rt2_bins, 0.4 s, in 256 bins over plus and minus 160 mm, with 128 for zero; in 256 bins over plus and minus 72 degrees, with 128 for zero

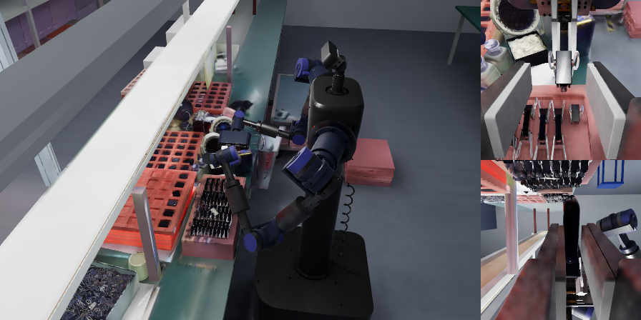R 394 -132 116, 0 96 -27, -100 0 0, 10. L 398 -51 174, 0 -85 -53, -100 0 0, 33. Camera 108 1551 1277, 12 -82 -56, -99 -14 0

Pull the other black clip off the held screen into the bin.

0 128 128 128 128 128 128 255 127 125 130 128 128 128 163
